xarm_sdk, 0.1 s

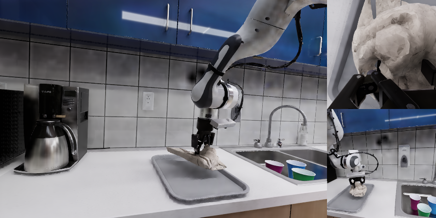R 577 66 85, 8 3 -100, -41 91 -1, 61. Camera -61 439 311, 96 -28 -4, -27 -96 5
arm.set_servo_cartesian([577.0, 65.9, 84.9, -179.6, 4.7, -155.9])
arm.set_gripper_position(596)

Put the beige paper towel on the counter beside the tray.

arm.set_servo_cartesian([568.3, 64.0, 128.5, -179.8, 4.1, -156.2])
arm.set_gripper_position(207)
